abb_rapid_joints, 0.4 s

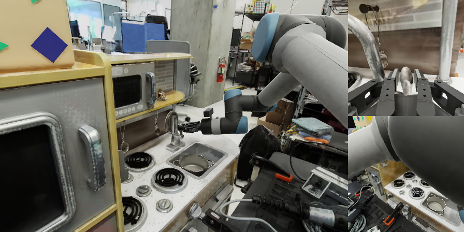R joints -226 -19 61 -11 27 -201, 768 -282 153, 91 34 -23, 32 -94 -12, 27. Camera 229 398 548, 61 -71 -36, -75 -66 4
MoveAbsJ [-225.8,-18.7,60.7,-11.3,26.8,-200.7], vmax, fine, tool0;
g_MoveTo 26.9;

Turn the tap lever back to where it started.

MoveAbsJ [-227.7,-21.7,65.0,-11.2,25.3,-202.8], vmax, fine, tool0;
g_MoveTo 26.8;
